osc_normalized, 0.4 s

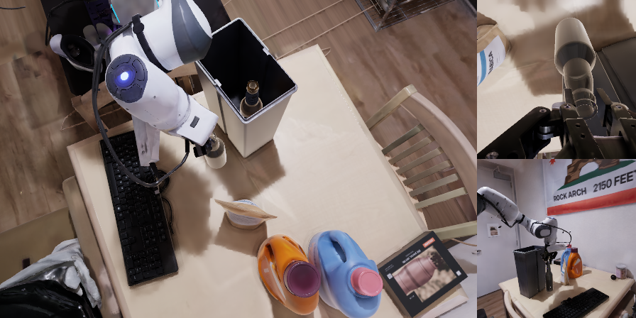R 616 24 243, 5 26 -97, -98 21 0, 28. Camera 897 -20 1023, -25 11 -96, 42 91 -1

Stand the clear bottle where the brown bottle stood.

[-0.001, 0.002, -0.072, 0.006, 0.014, 0.004, 0.99]
